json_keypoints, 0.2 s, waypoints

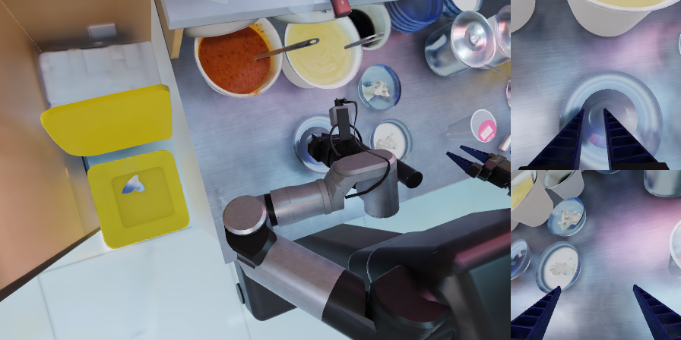R 175 -338 129, 71 27 -66, 2 -93 -36, 98. L 314 57 91, 49 -14 -86, -11 -99 10, 27. Camera 278 495 887, -1 -30 -96, -25 -92 29
{"right": {"points": [90.8, -369.8, 208.1, 174.6, -283.1, 150.4, 176.4, -392.9, 108.0]}, "left": {"points": [255.2, 73.9, 194.9, 311.2, 34.0, 93.7, 316.2, 80.5, 89.1]}}

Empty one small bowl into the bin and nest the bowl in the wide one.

{"right": {"points": [79.6, -384.1, 206.8, 168.9, -305.8, 145.3, 165.4, -418.3, 110.1]}, "left": {"points": [250.3, 46.2, 195.8, 301.6, 0.6, 94.6, 309.4, 47.1, 88.7]}}
